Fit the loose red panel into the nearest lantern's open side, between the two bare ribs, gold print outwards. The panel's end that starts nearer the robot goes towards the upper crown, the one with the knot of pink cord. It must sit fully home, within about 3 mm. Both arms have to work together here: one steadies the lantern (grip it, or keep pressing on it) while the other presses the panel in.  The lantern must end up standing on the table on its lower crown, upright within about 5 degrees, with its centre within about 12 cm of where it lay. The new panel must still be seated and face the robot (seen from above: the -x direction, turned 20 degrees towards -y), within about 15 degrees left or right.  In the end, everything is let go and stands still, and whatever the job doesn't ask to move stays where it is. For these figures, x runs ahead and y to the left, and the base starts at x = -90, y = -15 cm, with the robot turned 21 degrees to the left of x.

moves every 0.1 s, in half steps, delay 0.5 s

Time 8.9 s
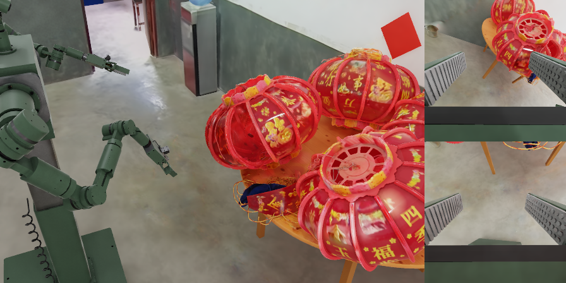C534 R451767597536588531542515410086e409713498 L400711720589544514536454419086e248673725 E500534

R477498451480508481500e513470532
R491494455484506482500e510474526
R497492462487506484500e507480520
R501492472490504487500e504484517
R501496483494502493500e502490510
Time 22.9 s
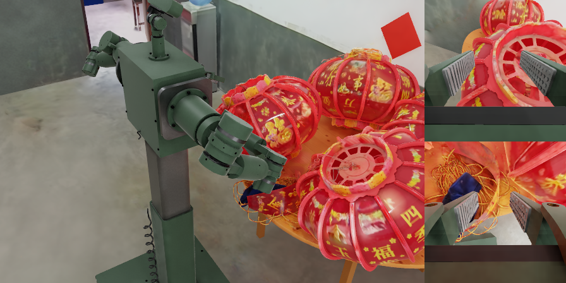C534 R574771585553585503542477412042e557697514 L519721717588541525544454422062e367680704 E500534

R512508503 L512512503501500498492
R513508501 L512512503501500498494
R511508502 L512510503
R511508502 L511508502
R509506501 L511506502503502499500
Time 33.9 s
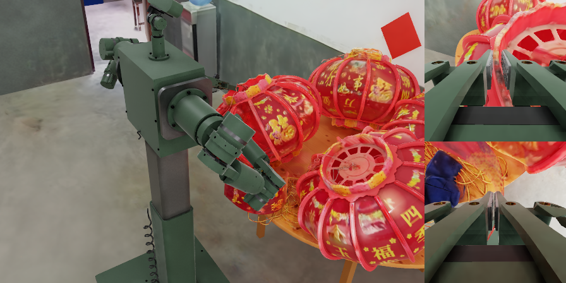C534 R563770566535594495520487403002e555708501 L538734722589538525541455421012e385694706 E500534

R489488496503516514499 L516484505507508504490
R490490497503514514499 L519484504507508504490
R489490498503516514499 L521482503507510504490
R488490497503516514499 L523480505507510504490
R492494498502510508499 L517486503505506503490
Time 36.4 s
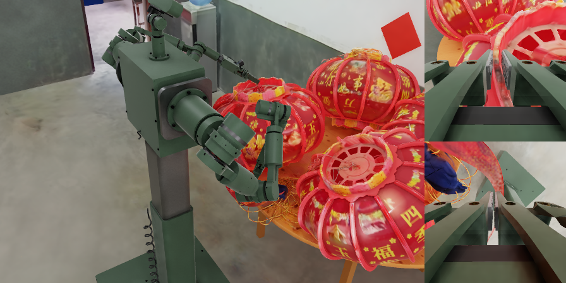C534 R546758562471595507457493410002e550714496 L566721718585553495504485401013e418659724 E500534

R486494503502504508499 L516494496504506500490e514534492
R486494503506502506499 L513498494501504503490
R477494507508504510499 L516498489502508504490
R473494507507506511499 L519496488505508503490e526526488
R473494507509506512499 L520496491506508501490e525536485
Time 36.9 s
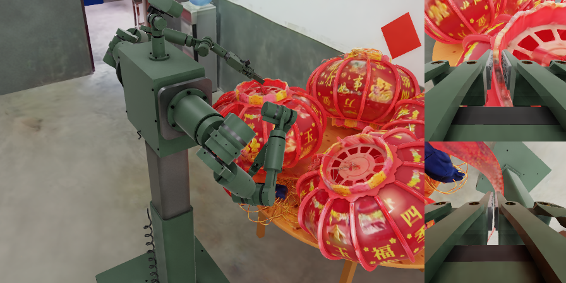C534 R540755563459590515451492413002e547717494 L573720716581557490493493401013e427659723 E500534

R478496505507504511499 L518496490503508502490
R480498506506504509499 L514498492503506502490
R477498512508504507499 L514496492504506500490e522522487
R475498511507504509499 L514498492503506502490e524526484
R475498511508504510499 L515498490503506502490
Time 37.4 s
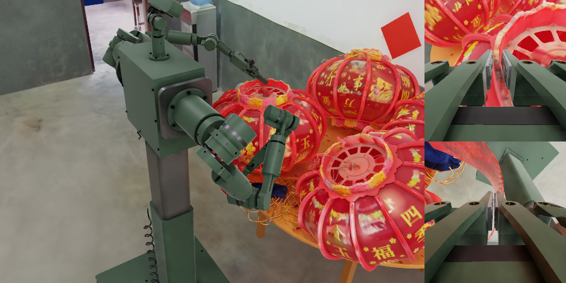C534 R534754565452585523448493415002e543719492 L577720713579560487487496401013e432665720 E500534

R475498511509504508499 L512498491503506502490
R479498508506504506499 L511498493503506502490
R479500508504504505499 L510498495
R477502512506506506499 L509498496502504501490e515512490
R477502512506506506499 L508498495502506501490e516512489
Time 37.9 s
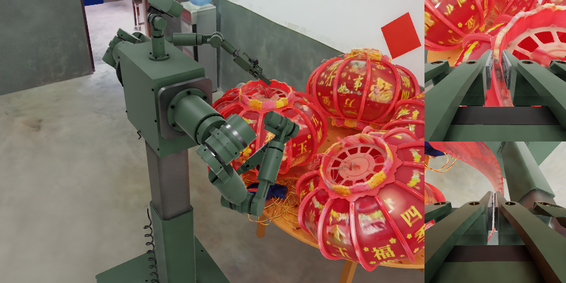C534 R527753568446578532444495417002e537722488 L580720711576562484480499402013e439669717 E500534

R477502512504504505499 L510498492502504501490
R476502513504504505499 L509498493503504502490
R474502512504506505499 L509498493
R475502511504506505499 L509498493503504499490
R477504512504506505499 L508500495503504502490
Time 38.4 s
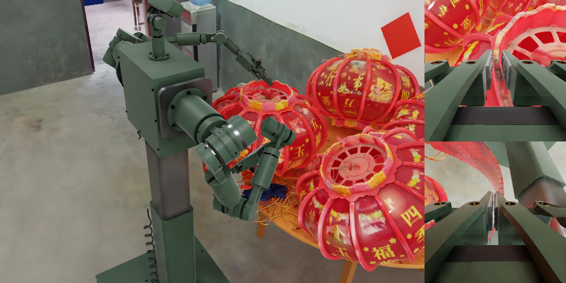C534 R520754571443573538440496420002e530724485 L583720709575564482476501403013e443669715 E500534

R477504514505506503499 L507500497503504502490
R477504514503508502499 L505500496
R476504513502508504499 L505502496502504501490
R476504513502506504499 L505502496
R478504513502506504499 L506500494502504501490e511508490
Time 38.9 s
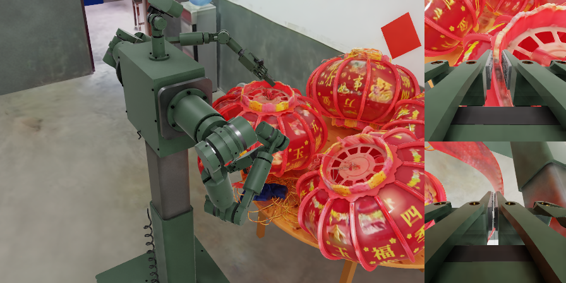C534 R515754574443569544436496423002e523726483 L585720708573565481474502404013e446669714 E500534

R477504514503508502499 L504502493e512508491
R486502508 L503502495502502501490
R486502508503504502499
R483504516503508502499
R479506515502508504499
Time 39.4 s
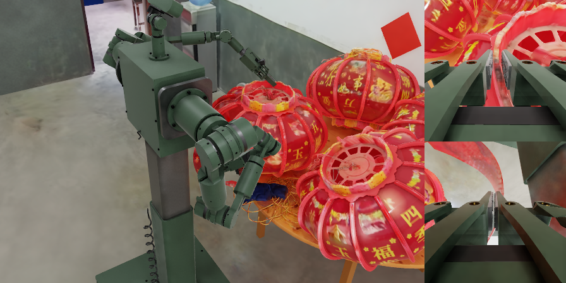C534 R508756579444565551430496428002e515727480 L586720707572566480471503404013e449668712 E500534

R478504517505508503499
R480504518503510502499
R478504517503510502499
R480504514503506502499
R483506516503506502499 Le500510496
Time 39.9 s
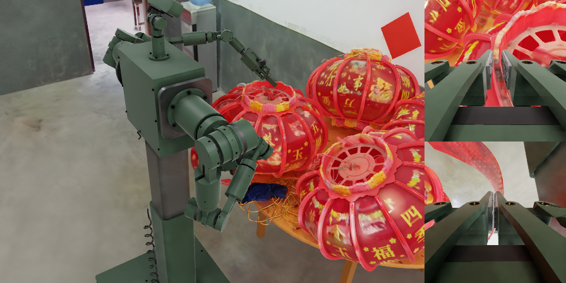C534 R503757583447563557425497433002e507727478 L586720707572567480471504404013e450669711 E500534

R486504519503508502499 Le500512496
R481504519503506502499
R483506520505506503499
R483506520505508503499
R483504520503508502499
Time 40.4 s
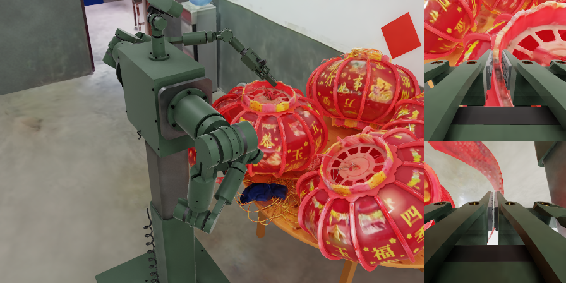C534 R498758588450559563420497440002e498726475 L586720707572567480470504405013e450669711 E500534

R488502512
R492504514504504500499
R489504522506506501499
R486506522503504502499
R488504523503504502499
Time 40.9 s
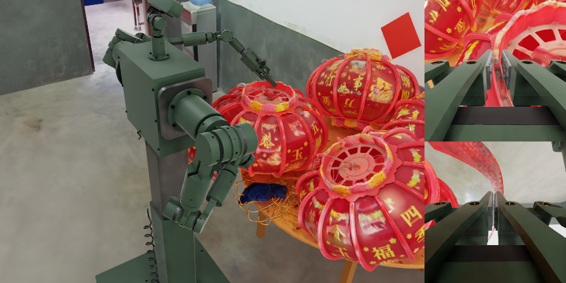C534 R494759594454556569416497446002e491724474 L586720707572567480470504405013e450670711 E500534

R488504523503504502499
R489504519503504502499
R490504520503504502499
R492504525503502502499
R492504525503502502499
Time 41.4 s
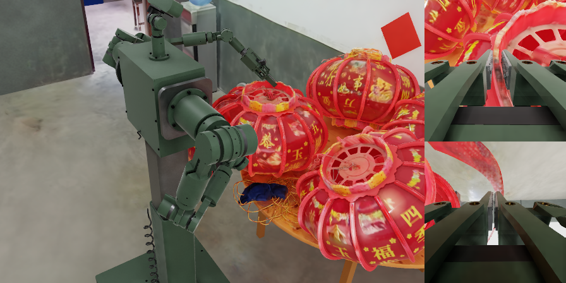C534 R492760599456552573414498450002e487723474 L586720707572567480470504405013e450670711 E500534

R492504525503502502499
R492504525503502502499 Le500510496
R496502514 Le500510496
R496500514503502499499
R496502521
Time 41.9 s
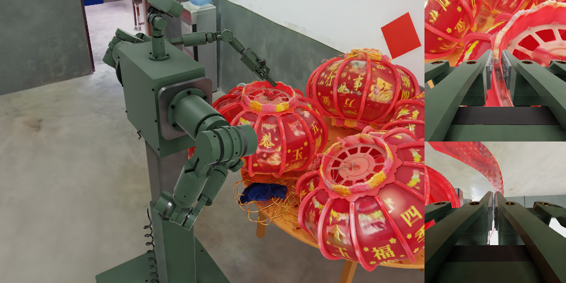C534 R489762606458549576412497453002e485722476 L586720707572567480470504405013e450670711 E500534

R497502520502500501499
R499500518
R498502515502500501499
R498502515e512504500
R499500513502502501499e513504498
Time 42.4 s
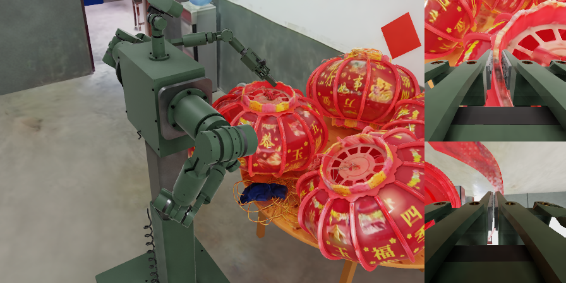C534 R488763611459547578411497455002e484721478 L586720707572567480470504405013e450671710 E500534

R500500507
R500502504
R499500509
R501500510
R499500509
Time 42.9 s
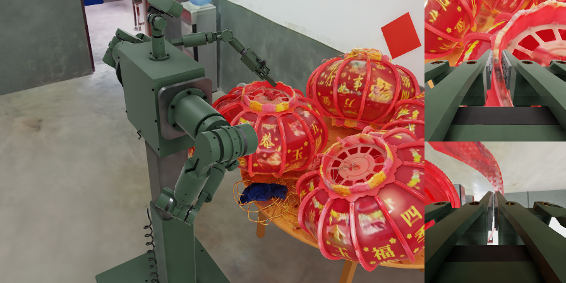C534 R487763616459545579411496455002e486721481 L586720707572567480470504405013e450671710 E500534

R499500509502500501499
R500500507e513504498
R501500505
R500500504
R500500504
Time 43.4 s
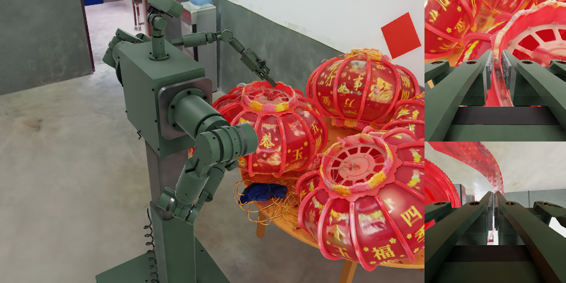C534 R487764618459545579411496455002e487722482 L586720707572567480470504405013e450671710 E500534

R501500505
R501500505
R500500504
R500498504
R500498504502500501499e511504497
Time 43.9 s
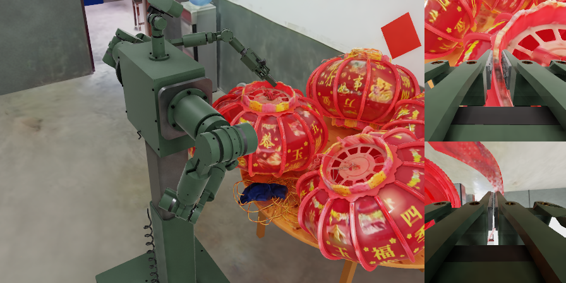C534 R487764619458544580411496456002e489722482 L586720707572567480470504405013e450671710 E500534

R500500504e514504497
R500502504
R501500505
R501500505 Le500510496
Le500510496
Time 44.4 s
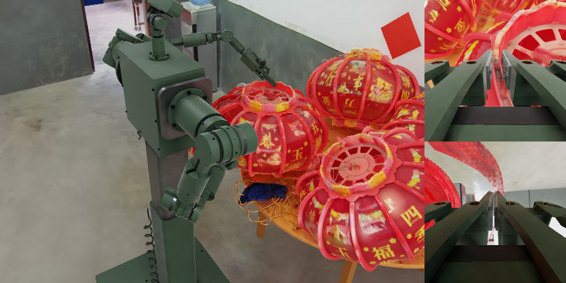C534 R487764621458543580410496456002e489722483 L586720707572567480470504405013e450671710 E500534

hold
hold
hold
hold
L499498502500500500517
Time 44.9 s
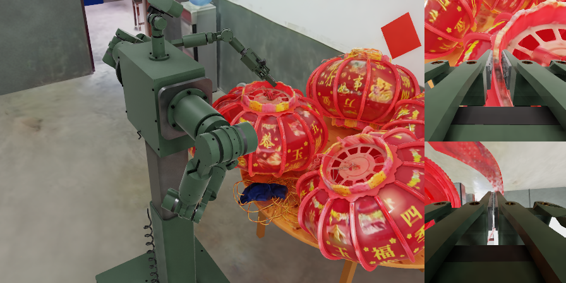C534 R487764622458543580411496456002e491723483 L586720707572567480470504405013e451672710 E500534

L499498502500500500517
L500500500501500498515
L500500500501500498505
hold
hold
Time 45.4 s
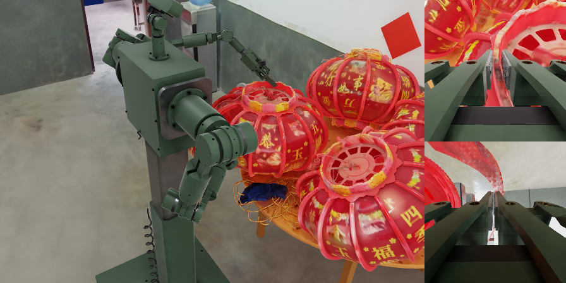C534 R487764622458543580410496456002e491723483 L586720707572567480470504405013e451672709 E500534

hold
L500500500500500500519
L500498500500500500519
L500498500500500500513
hold
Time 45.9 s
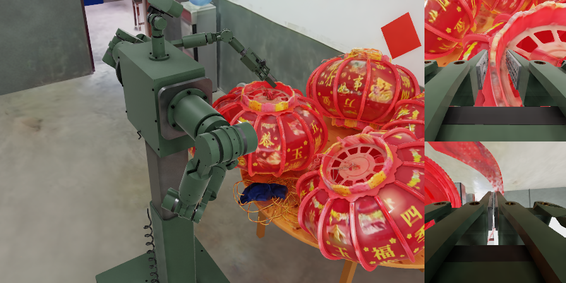C534 R487764622458543580410496456002e491723483 L586720707572567480470504405027e450673710 E500534

hold
hold
hold
L495488501502504501505
L491478504503506499500
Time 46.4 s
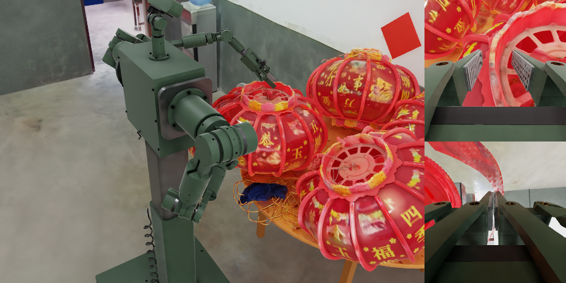C534 R487764622458543580410496456002e491723483 L586720707572567480470504405044e450672710 E500534

L491474504503506499500
L489476503503506502500
L493482503
L492484502498500499500
L485480502498498499500
L482480503498496499500
L485480502e485508505
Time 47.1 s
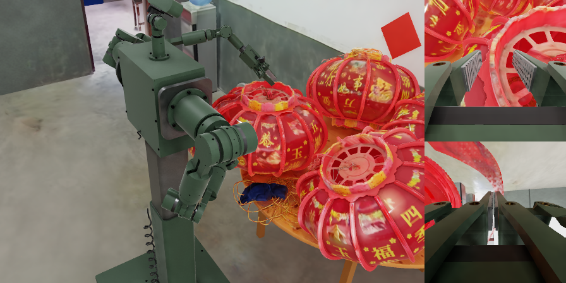C534 R487764622458543580410496456002e491723483 L584715707570568478466506406047e449670711 E500534

L485480502497496501500e488506504
Re509504494 L483478501496496500500
Re509504494 L485482502
L483486501496500500500
L478488498492504498500
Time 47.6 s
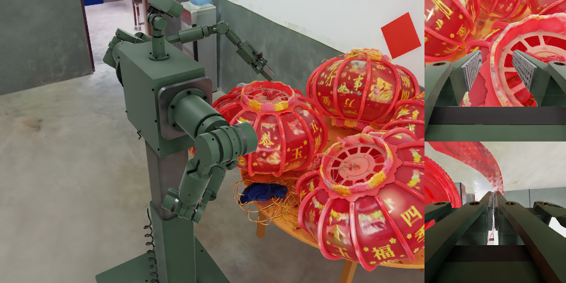C534 R487764622458543580410496456002e491723483 L580710708571567479467505406047e446669713 E500534

L476490497490506497500
L476490497490506497500
L475488499490508497500
L475490499490506497500
L476494497492506498500
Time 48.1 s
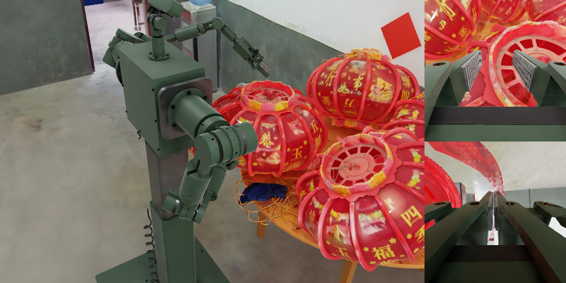C534 R487764622458543580410496456002e492723483 L575705708572564474467500406047e442670715 E500534

L474498496493508496500
L474496496492506493500
L473498495491506495500
L473498495493506496500
L474498496494506494500
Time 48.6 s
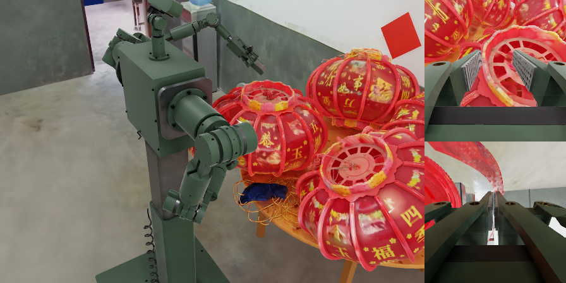C534 R487764622458543580410496456002e492723483 L568702707572559464460493409047e436672716 E500534

L485500498495504497500e496514495
L485502498497504498511e494516494
L478500494496506495511
L474502493494504494508
L474502493494504494500
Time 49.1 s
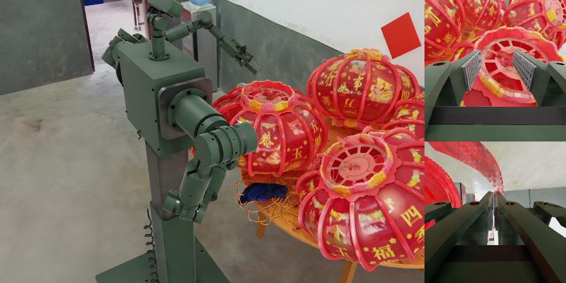C534 R487764622458543580410496456002e492723483 L561701705573553456455490412047e431675717 E500534

L473502495493506496500
L473502495493504496500
L475502494494504494500
L481502496498504496500
L481502496497502498509
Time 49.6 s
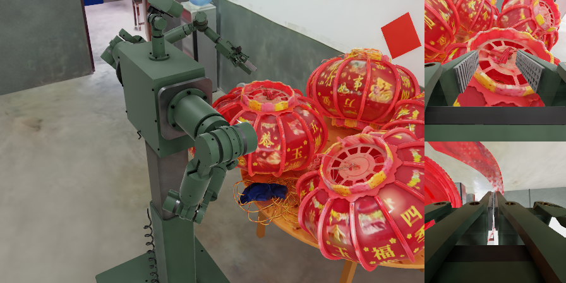C534 R487764622458543580410496456002e492723483 L555701704573548451450488414056e427679716 E500534

L476504493495502497509
L474504493495504497507
L474504493495504497500
L475504494493502496500
L474504493493502496500
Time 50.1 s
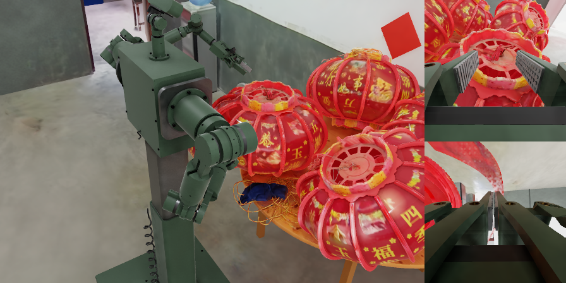C534 R487764622458543580410496456002e492723483 L549701702573542446446486417057e422682716 E500534

L473504495495502497500
L479504497497502498500
L480504495494502499509
L476504493489502498509
L474506493489502498507e489520487
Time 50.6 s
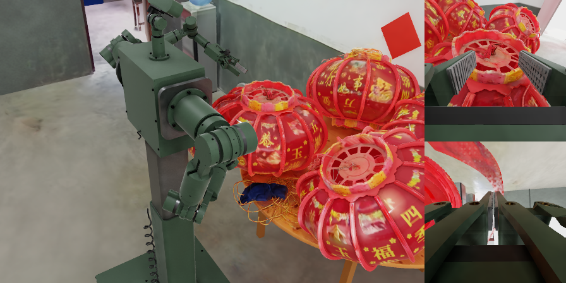C534 R487764622458543580410496456002e492723483 L542702700573536442444483419062e416686714 E500534

L474506493492502498500
L476504493492502498500
L474504493489502498500
L475504494489502498500
L476506493489500498509
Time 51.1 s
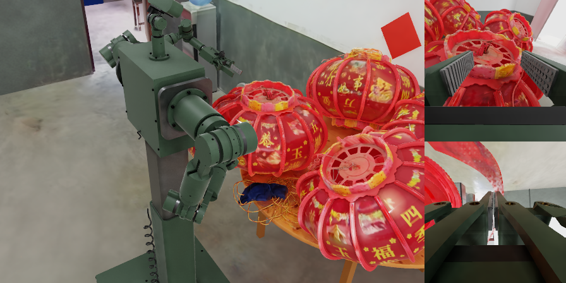C534 R487764622458543580410496456002e492723483 L535703699572529437441478422069e411689712 E500534

L474504493488500497509
L474506493487502499507
L475506494485500498500
L475504494486500496500
L475506492486500496509
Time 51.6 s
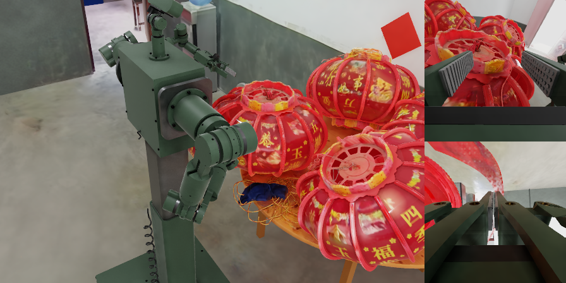C534 R487764622458543580410496456002e492723483 L528704697572521434440472425073e408694709 E500534

L475504492485500498509
L474506493485500498508
L475506494484498495500e489524475
L481504493488500497500e494520480
L481504493488500497500
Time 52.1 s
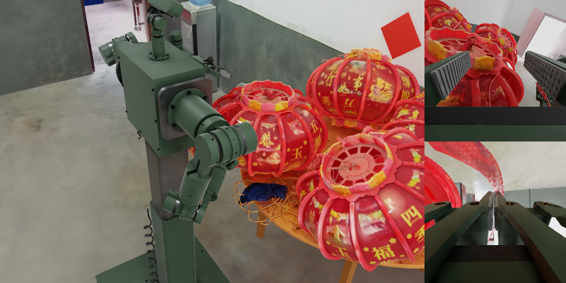C534 R487764622458543580410496456002e492723483 L521705695572510431438464430080e404698705 E500534

L477504495484498495500
L475508494483498497500
L475508492483498497500
L483504494490498497500
L484504495490496497500
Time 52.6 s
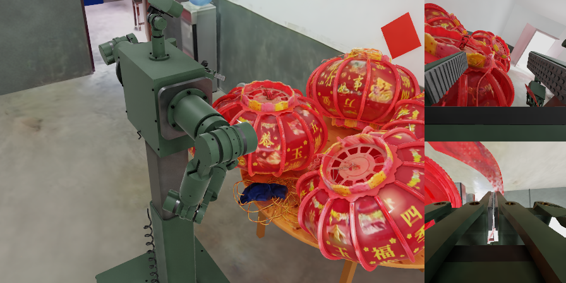C534 R487764622459543580410496456002e492723483 L514706693572498431437457436083e400704700 E500534

L478506494486496496500
L475508492484498495500
L475506492484496495500
L484504495489496498500
R505500503 L484506495489498498500
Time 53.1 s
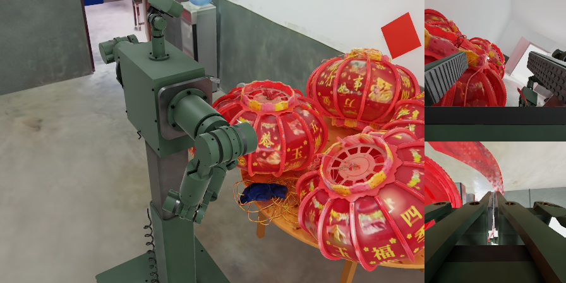C534 R487764622459543580410496456002e492723483 L509707692574487434437451439083e397708695 E500534

R510502506502500497499 L478508494486496496500
R510502506501500494499 L476510493484494495500
R510504506 L475508492484494495500
R507502504501500498499 L484506495490496497500
R508500502502500497499 L484508495490496497500e500514472
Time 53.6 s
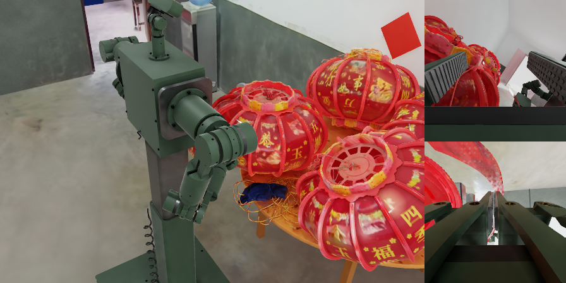C534 R488764622459543580410497456002e492723483 L503709690575475439437446445083e393712687 E500534

R509502505500500496499 L478508494489494495500
R510502506 L476510493487494494500
R510502506500500496499 L476510493487494494500
R509502505 L481508493488494497500
R509500505502500497499 L479510492489494498500
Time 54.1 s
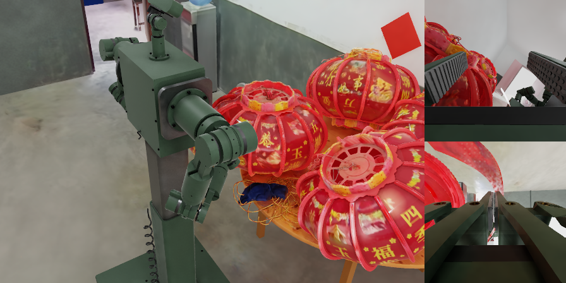C534 R490765623460544581410500456002e494723484 L497711688577465446437442448083e389716679 E500534

R509502505 L477512491490494497500
R509504505499500497499 L477512491489494496500
R510502503500500496499 L479512492489494496500
R507500504 L481510493490494497500
R507502504499500497499 L483508494492494498500
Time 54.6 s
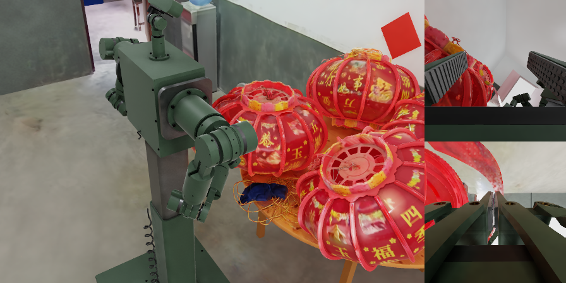C534 R493765625462544581410503456002e495724485 L492713687578457454438439451083e387719671 E500534

R505500503 L490506497
R503500502e509502496 L491506495498498499500
R503500502501500498499e511502497 L489508495497498498500
R504500500 L489508495496498500500
R503500502 L490508494496498500500
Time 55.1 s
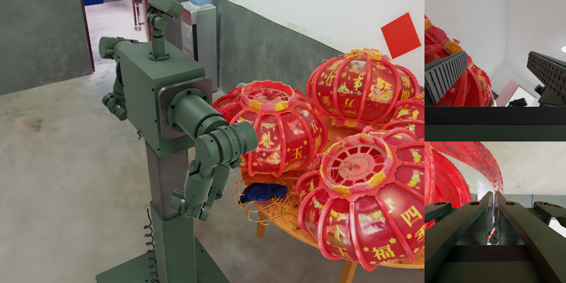C534 R495766626463546581410506456002e497724486 L486716684579450463438437454083e385721664 E500534

R503500502501500498499 L490508494497498498500
R503500502 L492506498498496499500
L492504498
R502500501499500497499 L493504496498498499500
R503500502 L493504496497498498500e507504485
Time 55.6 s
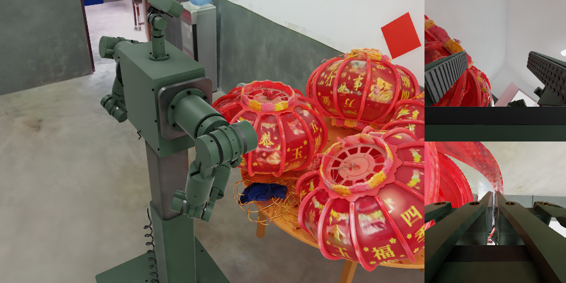C534 R496767627464546581410507456002e498724486 L483718683579448466438436454083e384722661 E500534

L494504499
R502500501 L496504500
L497502498498498499500
L497502498
R502500501 L495504497
